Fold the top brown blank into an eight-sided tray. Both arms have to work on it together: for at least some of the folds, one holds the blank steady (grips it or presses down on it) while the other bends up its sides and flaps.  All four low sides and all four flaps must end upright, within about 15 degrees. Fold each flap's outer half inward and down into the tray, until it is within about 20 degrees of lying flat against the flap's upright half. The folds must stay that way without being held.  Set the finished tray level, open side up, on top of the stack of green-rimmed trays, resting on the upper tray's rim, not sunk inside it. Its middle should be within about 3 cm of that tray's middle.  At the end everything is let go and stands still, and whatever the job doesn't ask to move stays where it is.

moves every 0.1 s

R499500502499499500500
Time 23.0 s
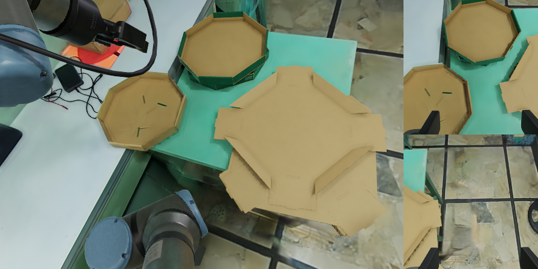C562 R616585281520586546592499461087 L445588349519588544593499463088

R496501508497497501500
R492502517494494502500
R488505526492490503500
R484507535489487504500
R481511542487484506500
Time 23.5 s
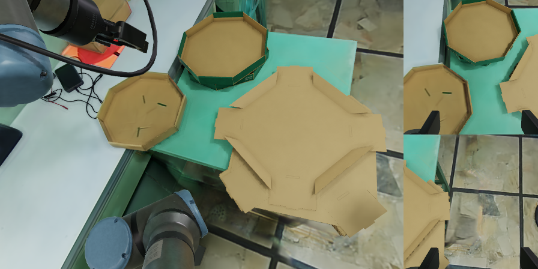C562 R611587291511592538597500474087 L445588349519588544593499463088

R478514550485482508500
R476520556485480510500
R473525561484478512500
R472531564485478514500
R471537567485478516500
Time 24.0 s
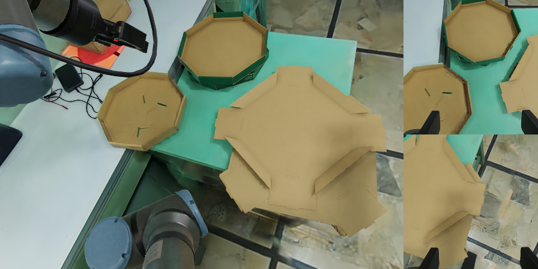C562 R600597318484598514599515505087 L445588349519588544593499463088

R472544568486479518500
R472550569487479519500
R473556567488481521500
R474561564490483522500
R475565560491486522500
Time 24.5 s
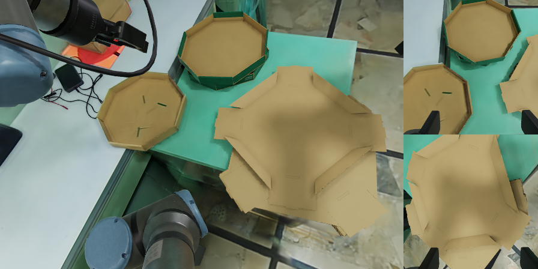C562 R587621348454588487583548528087 L445588349519588544593499463088

R477568555493488522500
R479569550494490521500
R482568544495492521500
R484564537496494519500
R486560531497496517500
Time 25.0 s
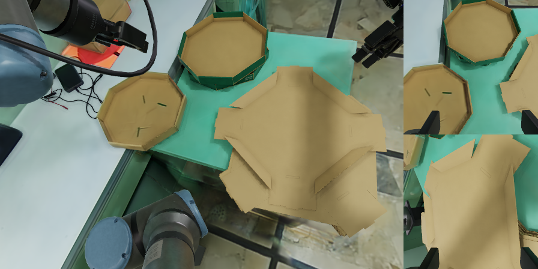C562 R578651369431567473559574533087 L445588349519588544593499463088

R488553524498498514500
R491545519499499512500
R494533513500500509500
R497521508500500505500
R499509503
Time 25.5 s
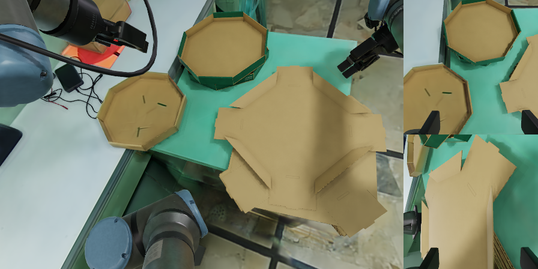C562 R575667376423556471547582533087 L445588349519588544593499463088

R500503501
hold
hold
hold
R499504498500500500460
R497508497500500500460
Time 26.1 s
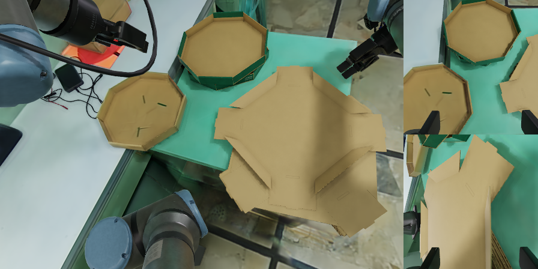C562 R575669375423556471547582533077 L445588349519588544593499463088

R496509496500500500460
R495506497500501500465
R496505497500501500481
R497503498500501500489
R497501498
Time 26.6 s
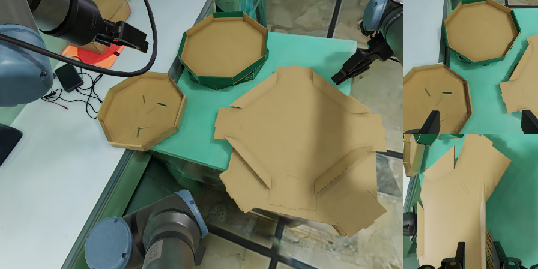C562 R573672374422556471547582532033 L445588349519588544593499463088

R496501498
R495502498
R496501499
R496501499
R496500499
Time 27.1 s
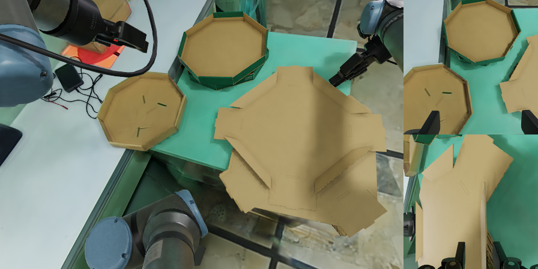C562 R571674373422556472547582532033 L445588349519588544593499463088

R496501499
R497500500
R498500500
R498499500
R498500499
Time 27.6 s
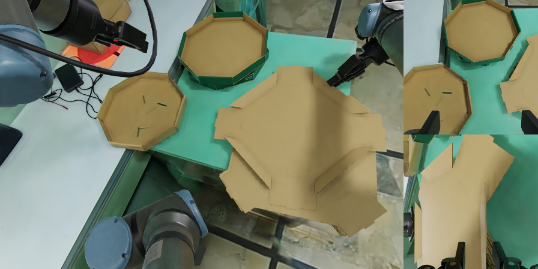C562 R570675373422556472547582532033 L445588349519588544593499463088

R497500499
R497500499
R497499500
R498499500
R498499500
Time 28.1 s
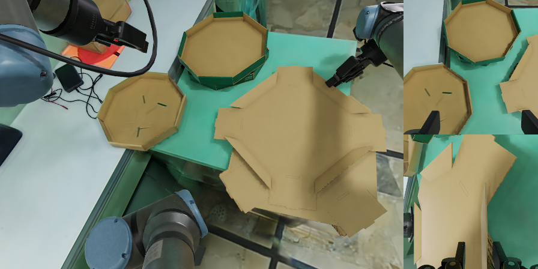C562 R569675372422556472547582532033 L445588349519588544593499463088

R498500499
R498500499
R498500500
hold
R499498500
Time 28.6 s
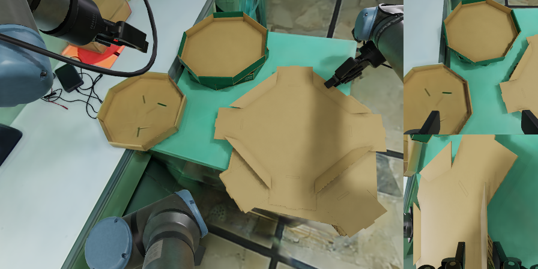C562 R568676372422556472547582532033 L445588349519588544593499463088

hold
hold
hold
hold
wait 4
R500500500500500500466
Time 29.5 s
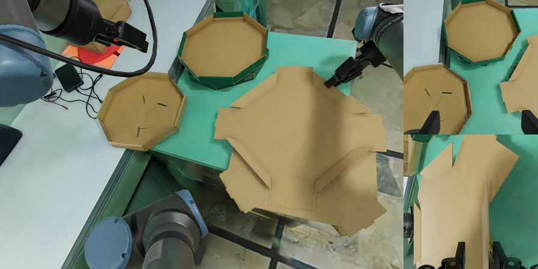C562 R568676372422556472547582532032 L445588349519588544593499463088

R500500500500500500466
R500500500500500500468
R500500500500500500485
hold
hold
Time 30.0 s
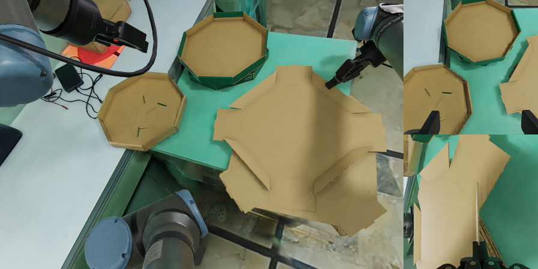C562 R568676372422556472547582532002 L445588349519588544593499463088

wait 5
R500499497505500494498
R500498494509501487498
R500497489512502482498
R501497489512503482498
R501498487512503482498
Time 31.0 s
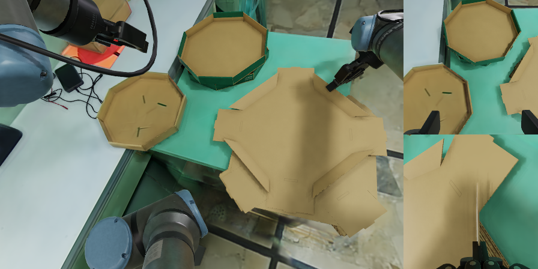C562 R568675369436575483564565542002 L445588349519588544593499463088

R501498486511503482498
R501498485510503483498
R501499486510503484498
R501499490508503488498
R501500490506503489498
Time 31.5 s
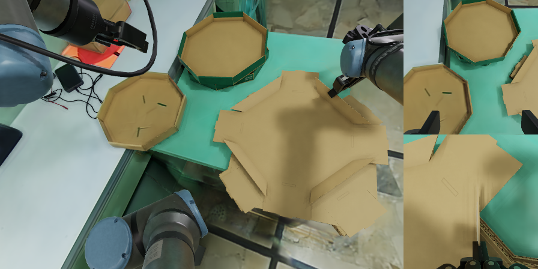C562 R569674363455589498579540546002 L445588349519588544593499463088

R501500491505502490498
R500500490506502489498
R500500493505502492498
R500500493504502493498
R501500493503502493498
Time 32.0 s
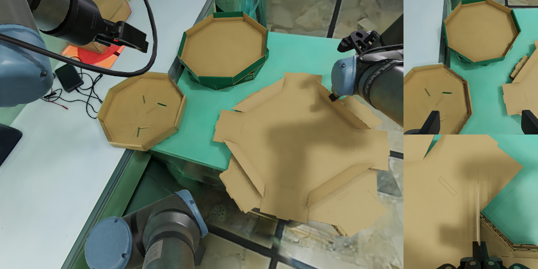C562 R569674359468595507585525546002 L445588349519588544593499463088

R501500493504501493498
R501500494503501493498
R500500495503501494498
R500500495502501495498
R500500496502501497498
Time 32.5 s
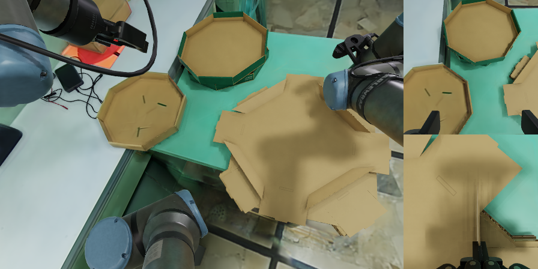C562 R569673357477597512588515546002 L445588349519588544593499463088

R501501496502501497498
R500501497502501496498
R501501496502501496498
R500501497501501497498
R501501497501501497498
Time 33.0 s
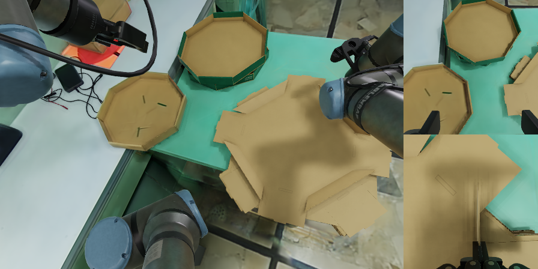C562 R569674355482597514589509544002 L445588349519588544593499463088

R500501498501500497498
R501500497502500497498
R500501497501501497498
R500501497501501497498
R500501498501501497498
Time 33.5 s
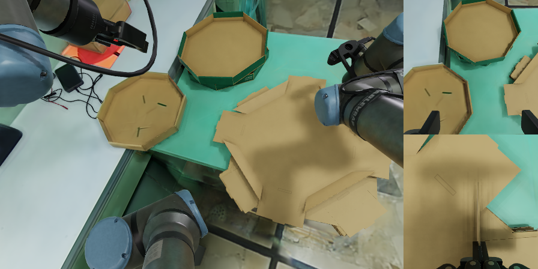C562 R569674354487598517590504544002 L445588349519588544593499463088

R501501497
R501501497501501498498
R501501497501500497498
R500500497502500497498
R500500499
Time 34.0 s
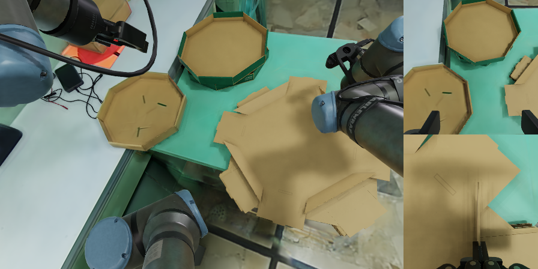C562 R569674353491598519590500544002 L445588349519588544593499463088

hold
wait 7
L501501502499501500500
L505505508497503499500
L511510516495507499500
L518517525492511498500
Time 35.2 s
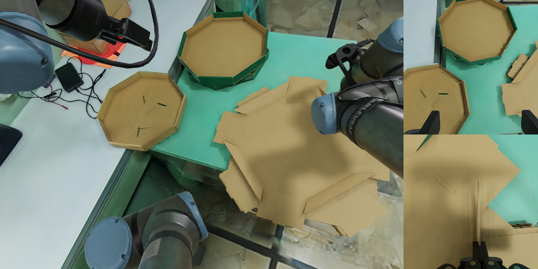C562 R569674353491598519590500543002 L448590352522589540591496459088

L526524532490514498500
L535534537487517498500
L544543539485519498500
L553553539484521499500
L562562536484522499500
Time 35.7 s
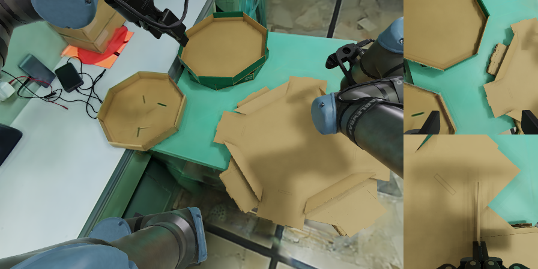C562 R569674353491598519590500543002 L466609369532594512576482437088

L570571529483523500500
L574577522483523501500
L576582512483522502500
L574583502485521502500
L569581494486519503500
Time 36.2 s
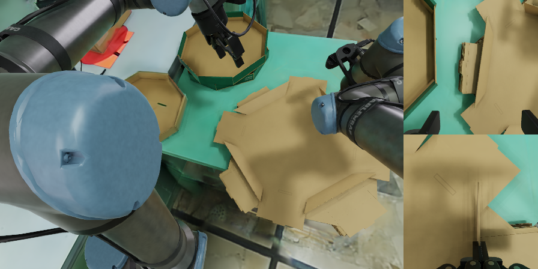C562 R569674353491598519590500543002 L499644375528593477552465422088

L561574488488517503500
L550564486490514503500
L538549486493510502500
L523531491496506501500
L510514496498503500500
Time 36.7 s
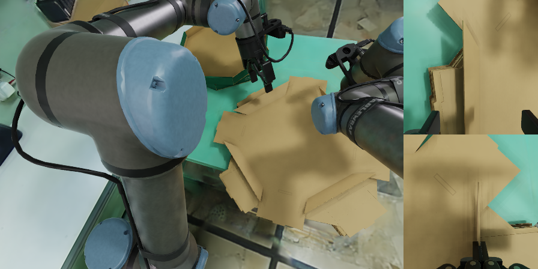C562 R569674353491598519590500543002 L518667370519590461539456419088

L502504499
hold
hold
hold
L500506499500500500460
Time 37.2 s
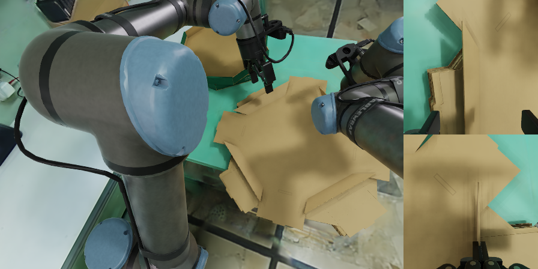C562 R569674353491598519590500543002 L518668370519590460539456419087

L500512498500500500460
L500517497500500500460
L499517496500500500471
L499515496500500500485
L501508494
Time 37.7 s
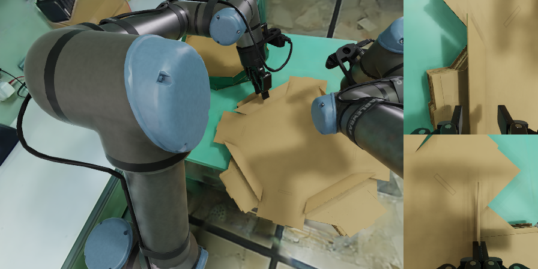C562 R569674353491598519590500543002 L517674369519590461538456419042

L504503492
L506496490
L506492490
L505489489
L505489488
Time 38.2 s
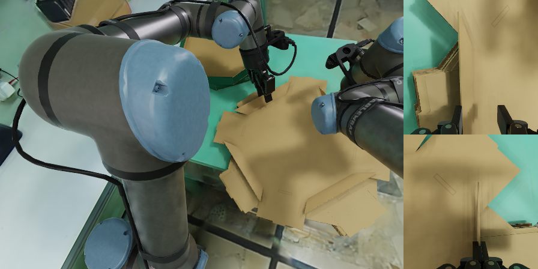C562 R569674353491598519590500543002 L520672364519590460538456419042

L506490488
L506491488
L505494489
L504496490
L503497495
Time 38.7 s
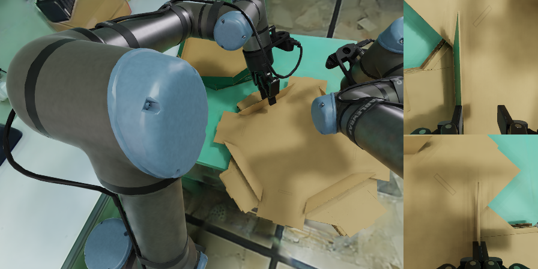C562 R569674353491598519590500543002 L522670360519590460538456419042

L502497498
L498487506
L495477512
L493463516
L492457515
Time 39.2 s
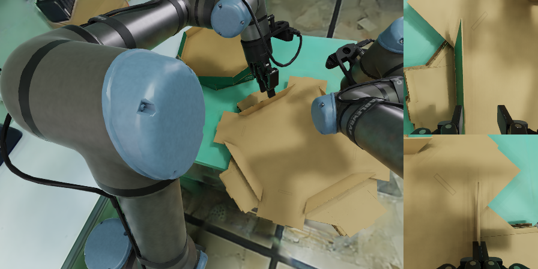C562 R569674353491598519590500543002 L520661363519590460539456419042

L495469509
L497486504
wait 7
L500499499500499501500
L498499497500496501500
L496497493501492502500
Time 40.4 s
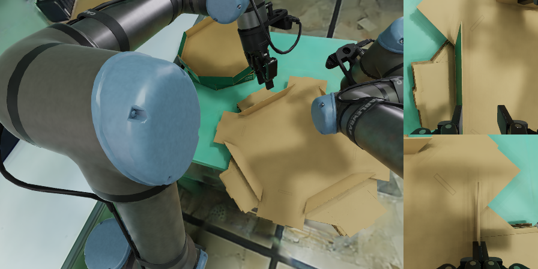C562 R569674353491598519590500543002 L519655364519590461541457420042

L494496488502488502500
L492495484503485503500
L490496479503481504500
L488496476503478504500
L486496472503475504500
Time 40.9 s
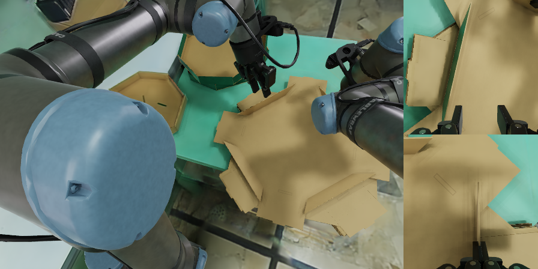C562 R569674353491598519590500543002 L514653355524593471564463433042

L485498469503473503500
L484500466503472502500
L483502464503470502500
L483504462503469501500
L483507461502469500500
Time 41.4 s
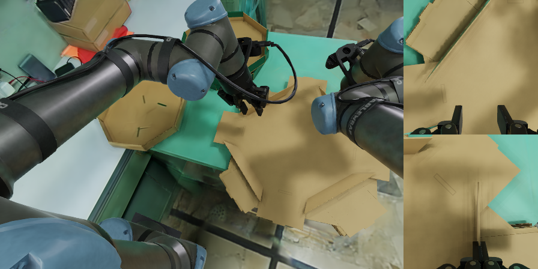C562 R569674353491598519590500543002 L507654339530595489589468467042

L483511460502469499500
L484513461501470498500
L485515461501470497500
L486516464501472496500
L487517465501474496500
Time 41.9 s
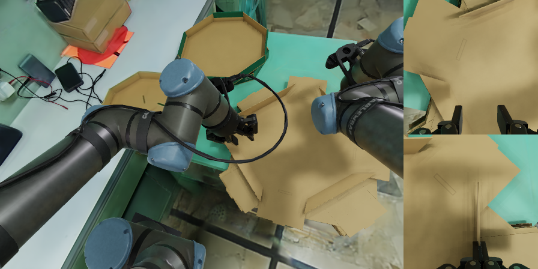C562 R569674353491598519590500543002 L500660322535593506593465509042

L489517469500476495500
L490516472500479495500
L492515477500482495500
L494512481500486497500
L496510486499489497500
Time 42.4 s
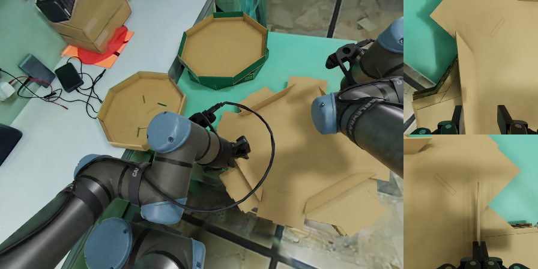C562 R569674353491598519590500543002 L495667311538591517584459536042

L498506491500493498500
L499503496500497499500
hold
hold
hold
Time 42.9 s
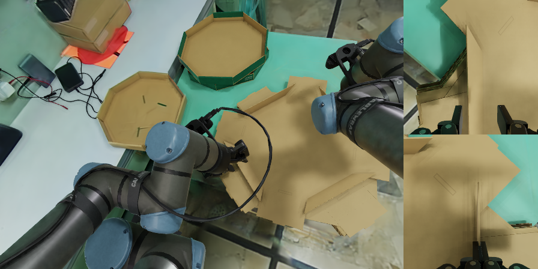C562 R569674353491598519590500543002 L495668309538591519582458539042

hold
L502505499
L504511498
L506516498
L506517497
L505516498
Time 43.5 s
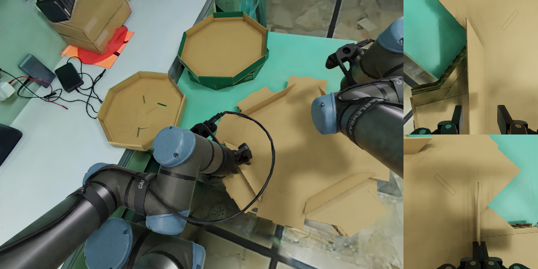C562 R569674353491598519590500543002 L497673309538591519582458539042

L506509500
L508503503
L510496504
L510493505
L511490505
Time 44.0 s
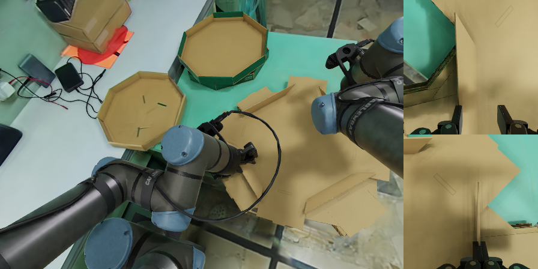C562 R569674353491598519590500543002 L501673310538591519582458539042

L511490505
L512491505
L511493506
L510496505
L508497505
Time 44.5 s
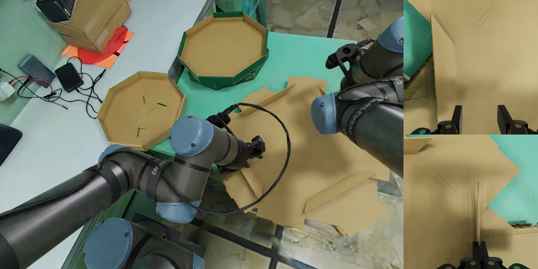C562 R569674353491598519590500543002 L506670312538591518582458539042

L505498502
L502497501
L494487497
L488477495
L485464494
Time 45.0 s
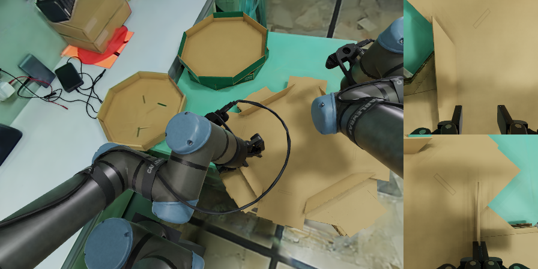C562 R569674353491598519590500543002 L504665311538591518582458539042

L487459495
L492470497
L497487499
hold
hold
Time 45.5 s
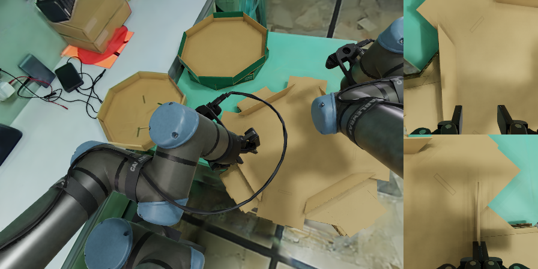C562 R569674353491598519590500543002 L501656310538591519582458539042

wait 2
L499500501
L499501503499502501500
L497503507499504501500
L496504512499508502500
L494505517499510502500
